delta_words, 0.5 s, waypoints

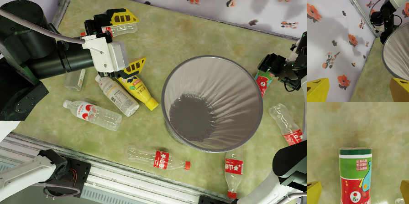R 451 665 276, 21 93 30, 84 -1 -54, 88. L -30 346 212, 92 19 35, 18 58 -79, 66. Camera 773, 1 97 25, 100 -1 0

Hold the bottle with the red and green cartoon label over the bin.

R left 9 down 7 near 3 tipnear 2 tipleft 1 close 1 L right 2 up 9 near 6 cw 2 close 1
